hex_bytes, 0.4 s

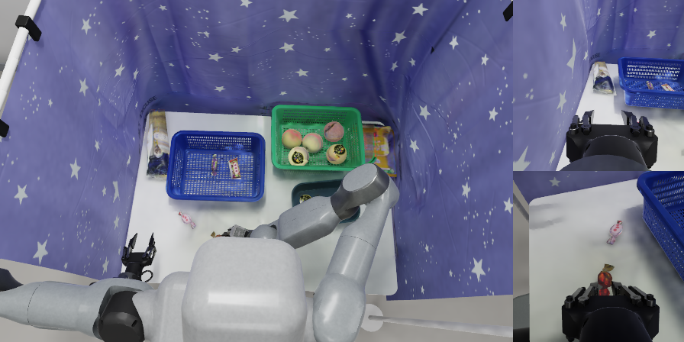R -117 1367 228, -51 85 15, 30 1 95, 26. L -367 1254 222, 0 51 86, 100 -4 2, 55. Camera 1416, 1 94 34, 100 -1 0

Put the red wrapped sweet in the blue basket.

81380F7EE801804810CA28008008008008008005FE
